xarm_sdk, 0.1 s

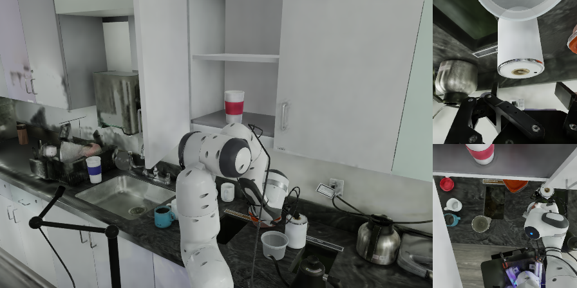R 546 -199 172, 55 -49 -67, 67 74 1, 88. Camera -708 -267 887, 90 30 -31, 31 -95 0
arm.set_servo_cartesian([545.6, -198.8, 172.0, 179.2, 47.8, 137.4])
arm.set_gripper_position(849)

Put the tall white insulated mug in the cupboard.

arm.set_servo_cartesian([578.8, -230.0, 164.3, 179.9, 45.2, 139.8])
arm.set_gripper_position(847)
